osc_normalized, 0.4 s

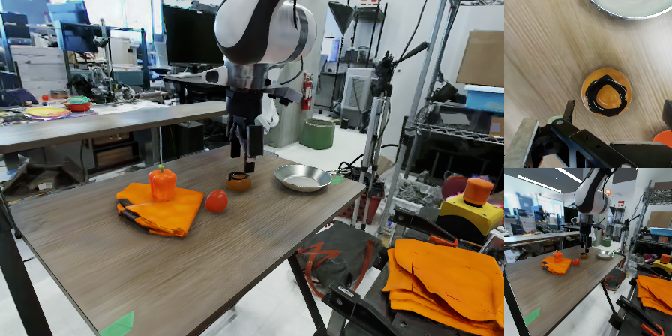R 676 -32 57, 0 0 -100, -89 46 0, 88. Camera 257 421 300, 60 -70 -37, -74 -67 6

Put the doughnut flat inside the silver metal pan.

[0.001, -0.002, 0.000, 0.000, 0.000, 0.000, -1.00]
